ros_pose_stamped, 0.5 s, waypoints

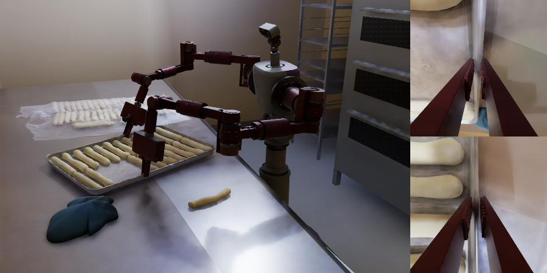R 733 -239 39, 42 21 -88, 50 -87 3, 10. L 674 255 38, 16 10 -98, -50 87 1, 9. Base. Camera 765 1852 777, -20 -92 -34, -98 21 0
right_pose: {position: {x: 0.7328, y: -0.2390, z: 0.0393}, orientation: {x: -0.936, y: -0.254, z: -0.238, w: 0.046}}
right_gripper: {position: 0.0099}
left_pose: {position: {x: 0.6740, y: 0.2549, z: 0.0382}, orientation: {x: -0.257, y: 0.962, z: 0.027, w: 0.089}}
left_gripper: {position: 0.0087}
base: {forward: 0.0000, left: 0.0000, turn_left: 0.000}

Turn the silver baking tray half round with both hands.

right_pose: {position: {x: 0.7394, y: -0.2419, z: 0.0410}, orientation: {x: -0.925, y: -0.289, z: -0.239, w: 0.054}}
right_gripper: {position: 0.0000}
left_pose: {position: {x: 0.6458, y: 0.2467, z: 0.0388}, orientation: {x: -0.290, y: 0.953, z: 0.031, w: 0.086}}
left_gripper: {position: 0.0000}
